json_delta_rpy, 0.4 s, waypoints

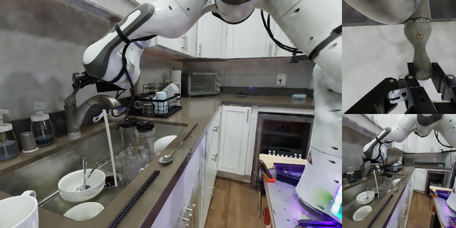R 876 -27 227, 89 -6 -46, 8 100 3, 26. Camera 239 534 278, 35 -91 -23, -93 -36 0

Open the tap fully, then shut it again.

{"arm": {"position": {"x": -16.9, "y": 5.3, "z": -14.2}, "rotation": {"roll": -1.8, "pitch": -2.0, "yaw": 1.7}, "grip": 0.00}}
